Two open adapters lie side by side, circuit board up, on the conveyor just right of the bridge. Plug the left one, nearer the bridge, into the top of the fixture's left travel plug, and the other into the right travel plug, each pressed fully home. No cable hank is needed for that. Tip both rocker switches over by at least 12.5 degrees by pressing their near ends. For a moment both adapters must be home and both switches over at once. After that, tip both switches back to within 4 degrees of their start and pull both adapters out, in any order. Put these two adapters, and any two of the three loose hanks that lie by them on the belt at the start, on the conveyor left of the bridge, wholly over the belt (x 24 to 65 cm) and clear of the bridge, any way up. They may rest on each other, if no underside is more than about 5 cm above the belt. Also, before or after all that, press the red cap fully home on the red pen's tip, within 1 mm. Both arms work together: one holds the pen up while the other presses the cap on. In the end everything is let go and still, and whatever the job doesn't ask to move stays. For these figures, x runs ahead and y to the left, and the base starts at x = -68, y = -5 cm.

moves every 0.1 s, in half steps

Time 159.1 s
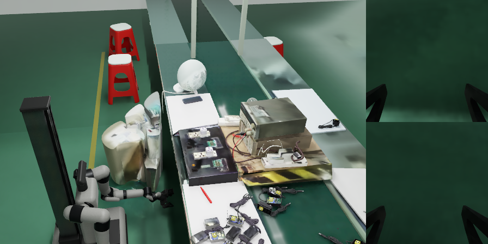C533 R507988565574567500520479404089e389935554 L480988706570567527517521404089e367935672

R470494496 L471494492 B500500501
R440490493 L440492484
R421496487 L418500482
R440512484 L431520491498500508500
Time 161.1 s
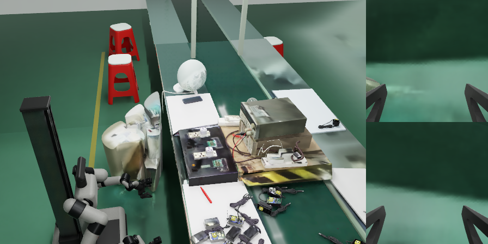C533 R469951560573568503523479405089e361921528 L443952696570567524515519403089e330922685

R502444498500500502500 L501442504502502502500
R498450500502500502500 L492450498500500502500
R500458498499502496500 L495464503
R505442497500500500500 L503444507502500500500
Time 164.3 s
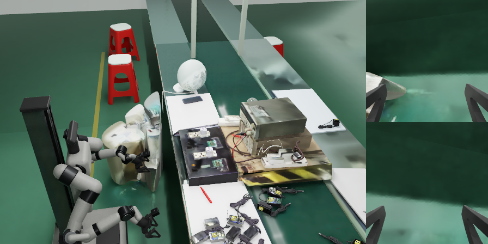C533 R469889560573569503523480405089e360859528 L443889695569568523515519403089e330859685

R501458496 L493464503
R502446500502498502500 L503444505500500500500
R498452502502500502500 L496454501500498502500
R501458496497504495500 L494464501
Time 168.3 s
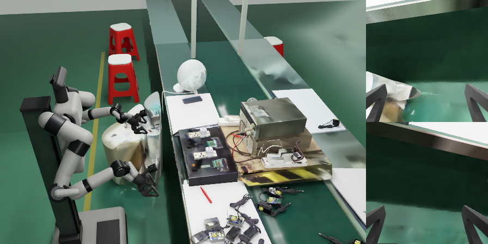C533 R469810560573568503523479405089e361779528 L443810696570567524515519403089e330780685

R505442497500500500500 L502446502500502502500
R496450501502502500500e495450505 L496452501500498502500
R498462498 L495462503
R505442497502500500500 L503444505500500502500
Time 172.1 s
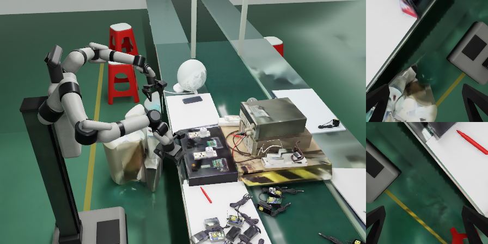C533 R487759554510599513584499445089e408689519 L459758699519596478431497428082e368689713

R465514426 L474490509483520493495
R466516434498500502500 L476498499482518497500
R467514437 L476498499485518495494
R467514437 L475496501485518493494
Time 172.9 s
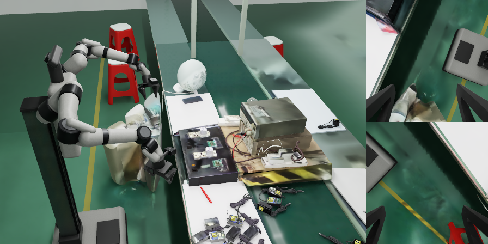C533 R478765532510599513584498447089e395682510 L451758698519587455414492449069e357684715

R458522433 L469498504485518495500
R468514453 L478498506490508498500
R473512450498502502495 L481498504491510496495
R472514446498500500495 L478496500487516493495
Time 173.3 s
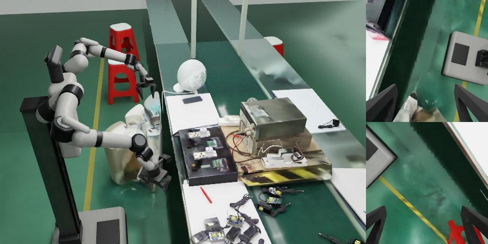C533 R473769523509599513585499448086e391678509 L447758698517583446409492459064e354683716

R461520427 L471500503485518495500
R471514450 L480500506490508498500
R474512454 L483498503489510496494
R473512452502500502500 L480494500487516493494
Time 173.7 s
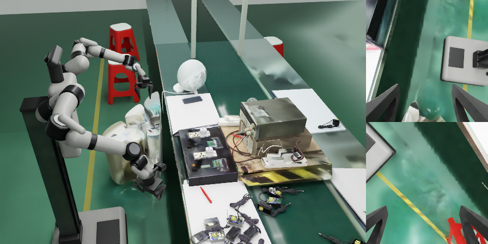C533 R468772513509599512585499448084e388676508 L443758698514577438405493470058e353683716

R467516439 L475500503489514496500
R469512447 L481498504491510496500
R482506476 L477496502487516493495
R489500492 L473496503485518493495
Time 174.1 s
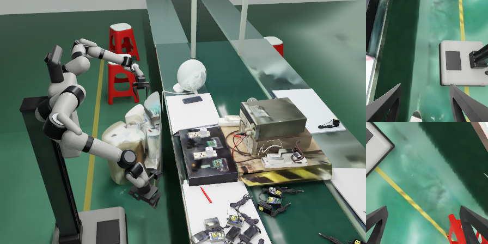C533 R464774505508599511585499447084e387675508 L438759697510571431402495482053e353685716

R494498501 L475500503485516495500
R494498501 L485498501491508496500
R494498501 L492496500493508497495
R494498501 L490494498491510494495
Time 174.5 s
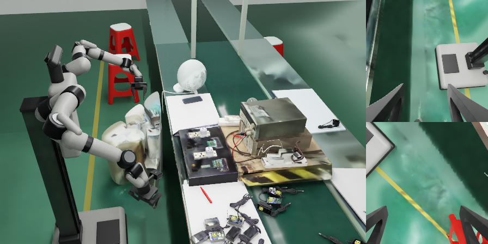C533 R464774505508599511585499447084e387674508 L434759698506567426401497490048e353687716

R496498501 L488496500491510496500
L488498498491510496500
L491496496489510494500
L494494499491508496500
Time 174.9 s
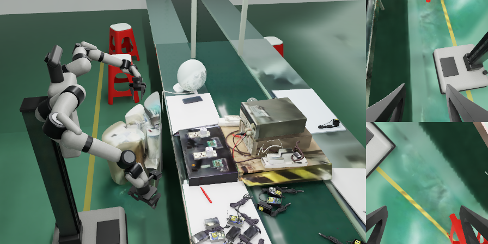C533 R463774505508599511585500447084e387674508 L431760698502563422400500497046e353689717

L498496500496504499500
L502494498
L504492499
L504492501
L504494501
L504494501
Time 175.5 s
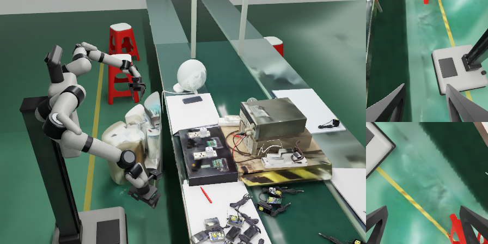C533 R463774505507599512585500447084e387674508 L430760698501562422400499499046e353690717

L504494501
L502494498
L502496500
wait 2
B505498502
B509496504
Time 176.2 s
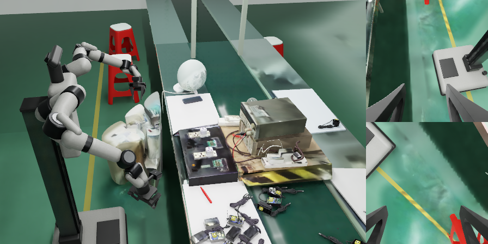C533 R463774505507599512585500447084e387674508 L431759698501562421400500498046e353690717

B514494505
B517492506
B518492506
B518491505
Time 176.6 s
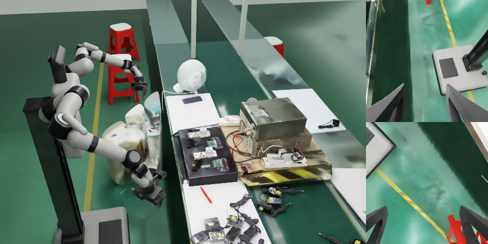C533 R469774506507599512585500448084e392674508 L434759698502562421400500497046e356690716

B518491505
B518491505
B518492506
B518492506
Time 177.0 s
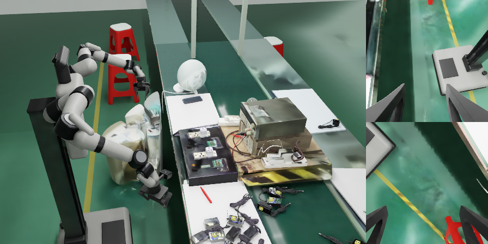C533 R475774506507599512586500449084e399674507 L438759698503562421400500496046e360690715

B518492506
B518492506
B518492506
B517492506
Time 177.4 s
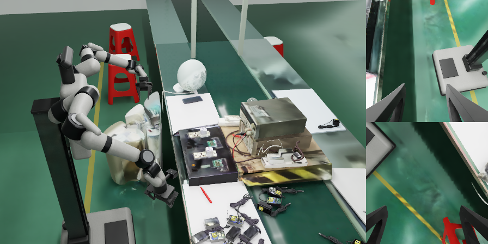C533 R482774507507599512587500450084e405674507 L442759698504562421400500495046e364690714

B517491505
B517491505
B518491506
B518492506
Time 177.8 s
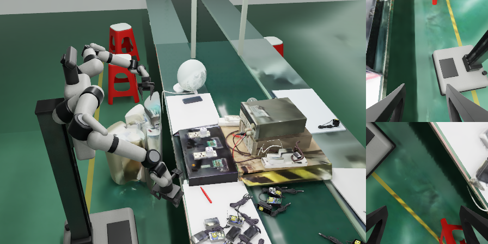C533 R488774507507599512587500451084e411674506 L445759698505562421400500493046e367690713

B518492506
B518492506
B518492505
B518491505
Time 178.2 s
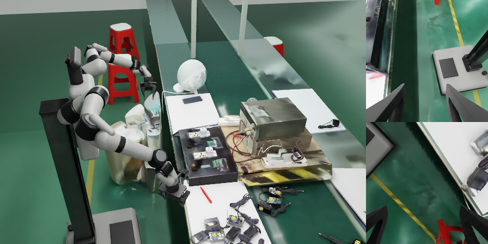C533 R494774508507599512588500452084e417674506 L449759699506562422400500492046e371690712

B518491506
B518491506
B518492506
B518492506
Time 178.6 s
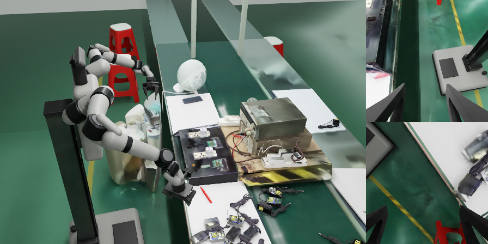C533 R500774509506599512588500453084e424674506 L453759699507562422400500491046e374690711

B517492506
B517492505
B517491505
B518491506
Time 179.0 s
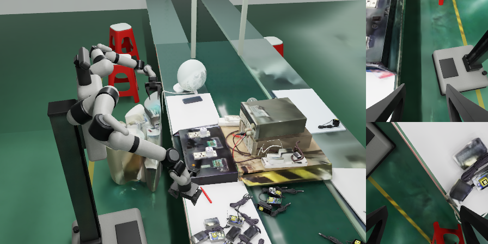C533 R506774509506599512589500454084e430674506 L457759699508562422401500490046e378690711

B518491506
B518492506
B518492506
B518492506
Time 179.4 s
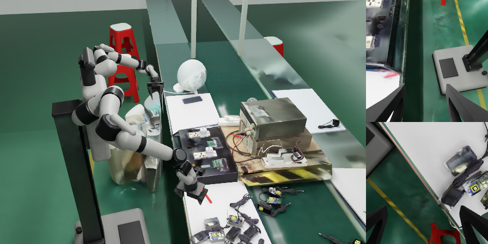C533 R513774510506599512590500456084e436674506 L461759699509562422401500488046e382690710

B518492505
B518491505
B518491506
B517491506
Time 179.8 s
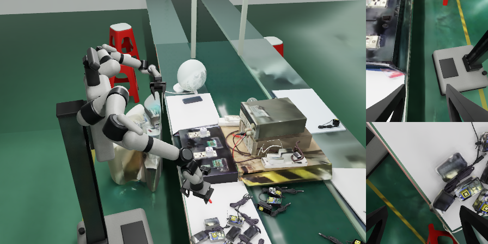C533 R519774511506599512590500457084e442674506 L465759699510562422401500487046e385690709

B517492506
B517492506
B518492505
B518492505
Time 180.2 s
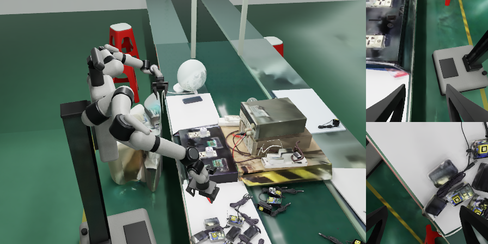C533 R525774512506599512591500458084e449674506 L468759700511562422401500486046e389690708

B518491506
B518491506
B518491506
B518491506
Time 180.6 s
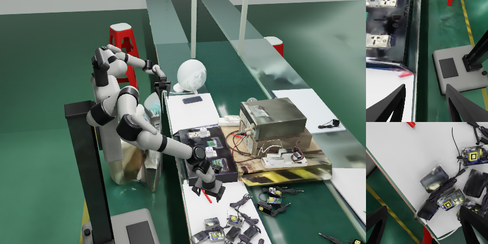C533 R531774514506599512591500459084e455674506 L472759700512562422401500484046e393690708

B518492505
B518492505
B517492506
B517492506
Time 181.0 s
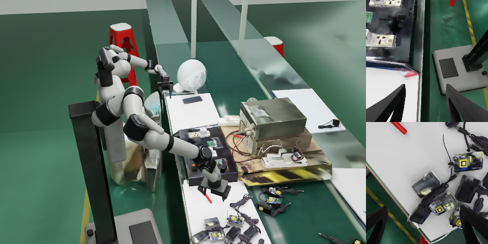C533 R537774515505599513592500460084e461674506 L476759701513562422401500483046e396690707

B517491506
B518491506
B518491505
B518492505
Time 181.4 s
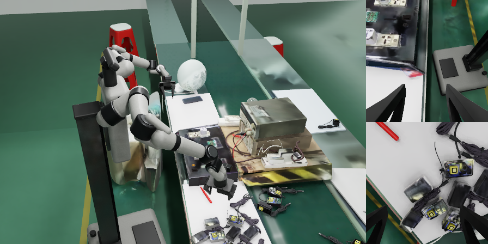C533 R543774516505599513592500461084e467674506 L479759701514562423402500482046e400690707

B518492505
B518492506
B518491506
B518491506
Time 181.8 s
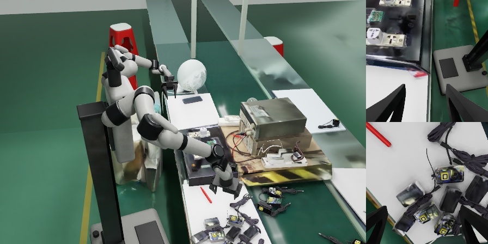C533 R549774517505599513593500462084e473674507 L483759702515562423402500481046e403690706

B517491506
B517492506
B517492506
B518492505
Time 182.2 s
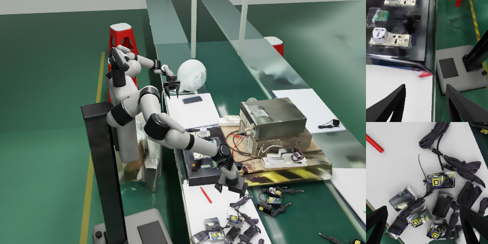C533 R556774519505599513593500464084e480674507 L487759702516562423402500479046e407690706

B518491505
B518491506
B518491506
B518492506
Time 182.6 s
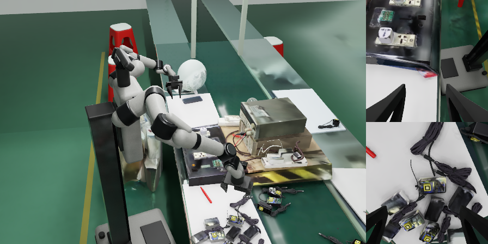C533 R562774520505599513594500465084e486674508 L491759703517562423402500478046e411690705

B518492506
B517492505
B517491506
B517491506
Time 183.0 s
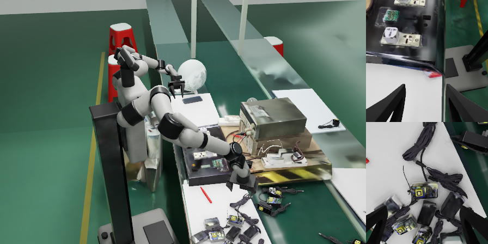C533 R568774522505599513594500466084e492674509 L495759704518562423403500477046e415690705

B518491506
B518492506
B518492505
B518492505
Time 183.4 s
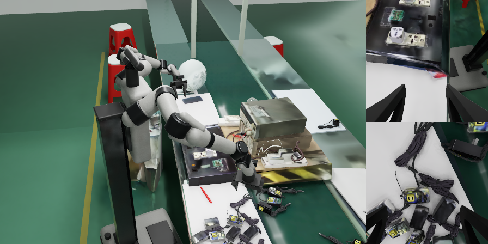C533 R574774524504599513595500467084e499674509 L498759704519562424403500476046e419690705

B517491506
B517491506
B517491506
B518491506
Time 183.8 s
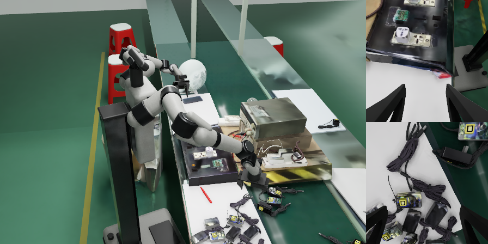C533 R580774525504599513595500469084e505674510 L502759705520562424403500474046e422690704

B518492505
B518492505
B513494504
B508495502
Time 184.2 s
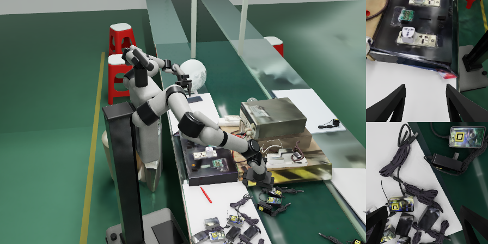C533 R585774527504599513595500470084e510674511 L505759706521562424404500473046e426690704

B504497501
hold
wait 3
B506500500
B511501499
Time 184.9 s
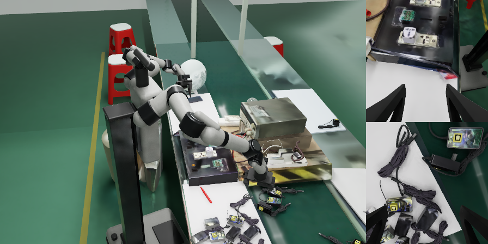C533 R586774527504599513595500470084e512674511 L506759706521562424404500473046e427690704

B515501498
B518502498
B519503498
B519503498
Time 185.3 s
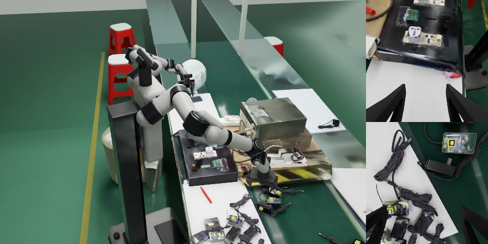C533 R590774529504599513595500469084e515674513 L511759708521562424404500474046e431690706

B519503498
B519503497
B519503497
B519504498
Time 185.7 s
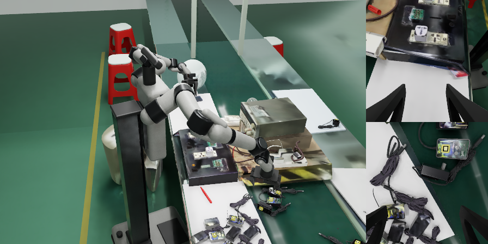C533 R594774531504599513595500469084e519674515 L515759710520562424403500474046e436690709

B519504498
B519504498
B519503498
B519503497
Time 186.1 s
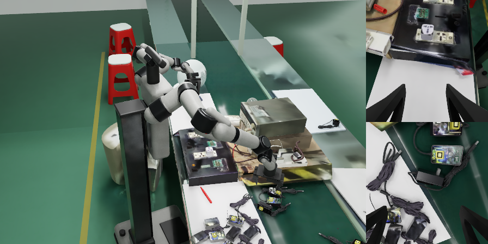C533 R598774533504599513595500468084e523674518 L520759713520562424403500475046e440690712

B519503497
B519503498
B519503498
B519503498
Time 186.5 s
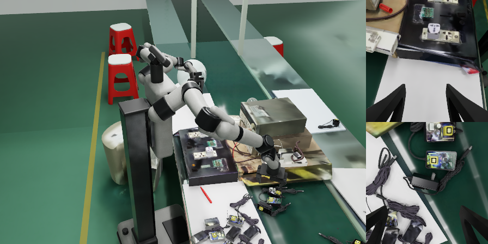C533 R602774535504599513595500468084e526674520 L525759715520562424403500475046e445690715

B519503497
B519504497
B519504497
B519504498
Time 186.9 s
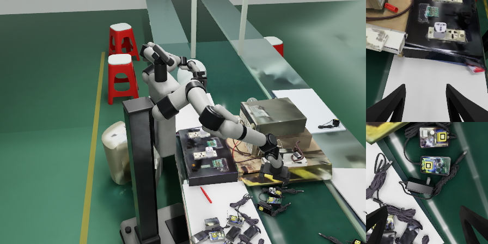C533 R605774537504599513595500467084e530674522 L530759717519562424403500476046e450690718

B519503498
B520503498
B520503498
B515503498
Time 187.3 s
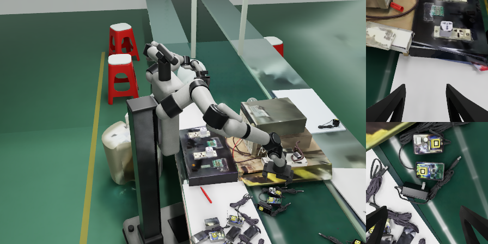C533 R609774539504599513594500467084e534674524 L535759720519562424403500476046e455690720

B510502499
hold
hold
hold
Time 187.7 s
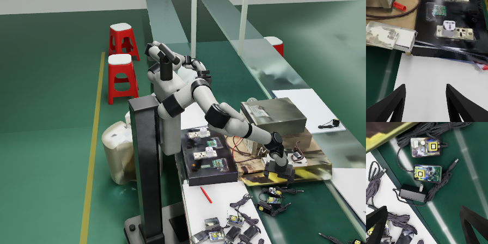C533 R611774539504599513594500467084e535674525 L536759720519562424403500476046e456690721

hold
R499520508497500488500
R495542515496502474500
R484560521498502471500
R481560518497502472500
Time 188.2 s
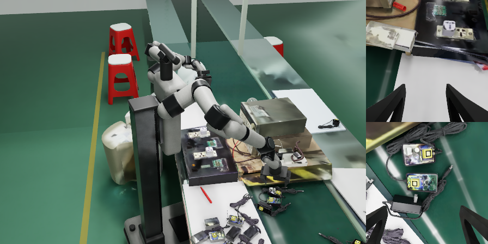C533 R610782542522597510593483466084e535676525 L536759720519562424403500476046e456690721

R492550514495502476506
R497544512497500481506
R499538513499500487500
R499534508
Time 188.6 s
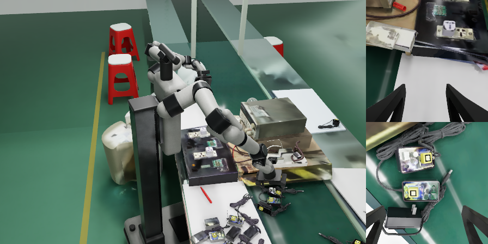C533 R610790544533594508589471466089e536680525 L536759720519562424403500476046e456690721

R503528503
R508520497
R509516500
R511512500
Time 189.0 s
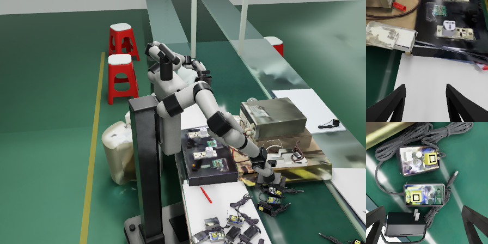C533 R610794544533594508589472465089e538684525 L536759720519562424403500476046e456690721

R509514500
R507514499
R507510499
R506504501
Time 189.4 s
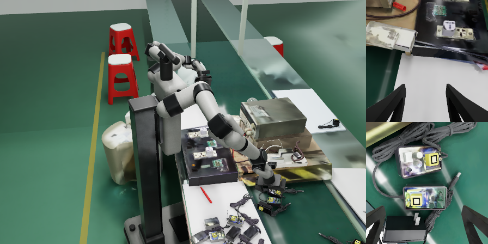C533 R610797544533594508590472465089e538686525 L536759720519562424403500476046e456690721

R507498499
R507498499
R505498498
R505498498
hold
